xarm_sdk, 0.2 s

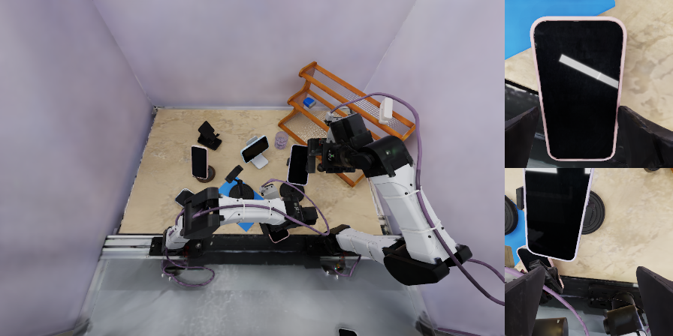R 210 -215 290, 54 9 -84, 6 -100 -7, 89. L 83 -77 64, 35 16 -92, 42 -91 0, 75. Camera -108 12 855, 48 0 -88, 0 -100 1
right.set_servo_cartesian([210.3, -215.5, 290.4, -175.3, -33.0, 1.0])
right.set_gripper_position(844)
left.set_servo_cartesian([82.8, -76.7, 64.2, -180.0, -22.6, 24.6])
left.set_gripper_position(715)

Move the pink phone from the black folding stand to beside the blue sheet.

right.set_servo_cartesian([210.2, -215.4, 290.4, -175.3, -32.9, 1.0])
right.set_gripper_position(848)
left.set_servo_cartesian([99.7, -71.6, 56.9, -178.7, -23.6, 23.0])
left.set_gripper_position(329)
